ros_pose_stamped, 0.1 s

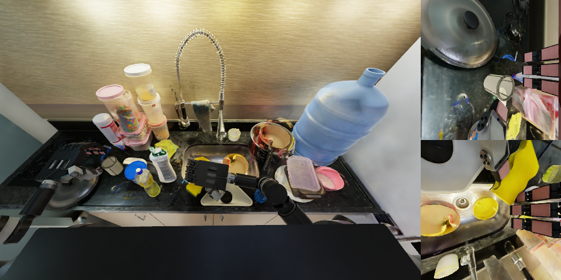R 425 44 70, -31 64 -71, 85 52 10, 55, tips -27 90 163, -21 155 181, -31 168 149, -29 187 122. L 480 565 127, 54 -78 -31, -75 -62 24, 87, tips -26 -96 160, 3 -186 191, -4 -210 167, -4 -228 136. Base. Camera 110 2 724, 67 -1 -75, -1 -100 0
right_pose: {position: {x: 0.4249, y: 0.0442, z: 0.0697}, orientation: {x: -0.435, y: -0.815, z: -0.226, w: 0.308}}
right_gripper: {position: 0.0549}
right_thumb: {thumb_x: -0.0272, thumb_y: 0.0901, thumb_z: 0.1628}
right_index: {index_x: -0.0205, index_y: 0.1551, index_z: 0.1809}
right_middle: {middle_x: -0.0312, middle_y: 0.1684, middle_z: 0.1491}
right_ring: {ring_x: -0.0292, ring_y: 0.1872, ring_z: 0.1218}
left_pose: {position: {x: 0.4799, y: 0.5646, z: 0.1266}, orientation: {x: 0.761, y: -0.279, z: 0.480, w: 0.335}}
left_gripper: {position: 0.0872}
left_thumb: {thumb_x: -0.0261, thumb_y: -0.0962, thumb_z: 0.1599}
left_index: {index_x: 0.0025, index_y: -0.1863, index_z: 0.1913}
left_middle: {middle_x: -0.0036, middle_y: -0.2103, middle_z: 0.1667}
left_ring: {ring_x: -0.0045, ring_y: -0.2277, ring_z: 0.1363}
base: {forward: 0.0000, left: 0.0000, turn_left: 0.000}

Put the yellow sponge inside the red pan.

right_pose: {position: {x: 0.4413, y: 0.0175, z: 0.0728}, orientation: {x: -0.484, y: -0.779, z: -0.298, w: 0.264}}
right_gripper: {position: 0.0545}
right_thumb: {thumb_x: -0.0270, thumb_y: 0.0900, thumb_z: 0.1631}
right_index: {index_x: -0.0207, index_y: 0.1552, index_z: 0.1810}
right_middle: {middle_x: -0.0312, middle_y: 0.1683, middle_z: 0.1490}
right_ring: {ring_x: -0.0291, ring_y: 0.1874, ring_z: 0.1219}
left_pose: {position: {x: 0.4800, y: 0.5645, z: 0.1265}, orientation: {x: 0.761, y: -0.280, z: 0.480, w: 0.335}}
left_gripper: {position: 0.0867}
left_thumb: {thumb_x: -0.0259, thumb_y: -0.0963, thumb_z: 0.1599}
left_index: {index_x: 0.0030, index_y: -0.1867, index_z: 0.1915}
left_middle: {middle_x: -0.0032, middle_y: -0.2106, middle_z: 0.1669}
left_ring: {ring_x: -0.0041, ring_y: -0.2280, ring_z: 0.1365}
